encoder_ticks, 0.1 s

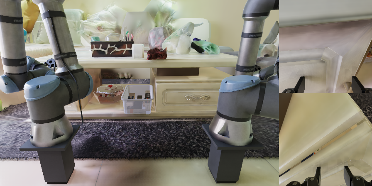R joints -122 -123 -139 34 135 11, 437 -562 172, 77 34 -53, -11 -75 -65, 41. L joints -27 -102 -155 7 38 64, 456 483 196, 80 -17 -58, -21 -98 0, 76. Camera -570 -3 493, 94 1 -33, 0 -100 -1
656,647,461,2433,3583,2171,41,1738,890,285,2129,2486,2780,76

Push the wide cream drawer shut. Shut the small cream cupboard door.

661,645,467,2432,3580,2176,40,1728,878,288,2155,2490,2759,76
